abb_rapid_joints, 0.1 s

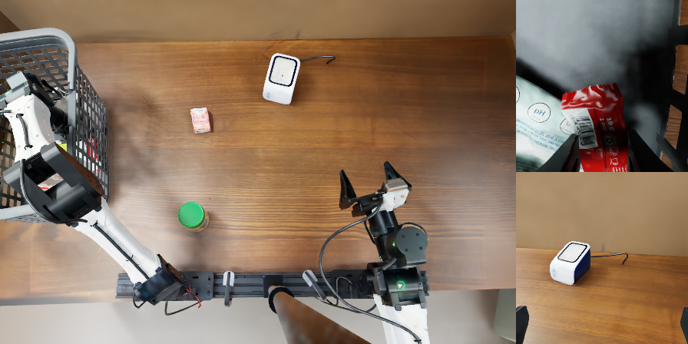R joints 5 2 1 -1 -6 1, 245 -212 192, 98 18 -4, 18 -98 -3, 104. L joints 35 134 115 -66 6 25, 404 510 64, 16 -4 -99, 15 -99 6, 29. Camera 26 33 893, 30 0 -95, -1 -100 0
T_ROB_R: MoveAbsJ [4.8,1.9,1.1,-1.2,-6.1,1.4], vmax, fine, tool0;
T_ROB_R: g_MoveTo 103.8;
T_ROB_L: MoveAbsJ [34.8,134.0,115.1,-65.6,6.5,25.3], vmax, fine, tool0;
T_ROB_L: g_MoveTo 29.4;

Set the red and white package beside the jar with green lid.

T_ROB_L: MoveAbsJ [35.5,129.8,114.7,-65.7,6.5,25.2], vmax, fine, tool0;
T_ROB_L: g_MoveTo 24.6;
